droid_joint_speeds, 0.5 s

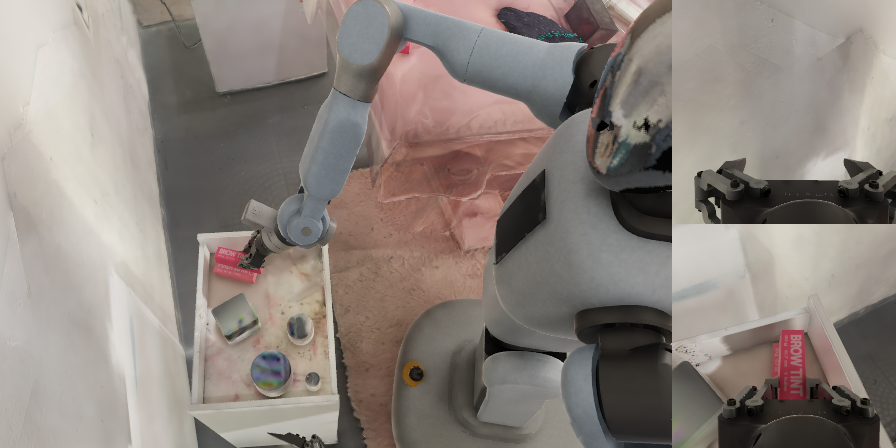R joints -154 -72 74 83 146 13 40, 584 -103 73, 53 -2 -85, -8 -100 -2, 28. L joints 97 -63 -72 -134 -40 34 24, 417 337 399, 93 -24 -29, -25 -97 1, 103. Camera 291 376 1224, 7 -46 -88, -99 -16 0

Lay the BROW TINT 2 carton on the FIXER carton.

[-0.05, -0.05, 0.01, -0.15, 0.01, -0.05, -0.04, 0.83, 0.00, 0.00, 0.00, 0.00, 0.00, 0.00, 0.00, 0.00]
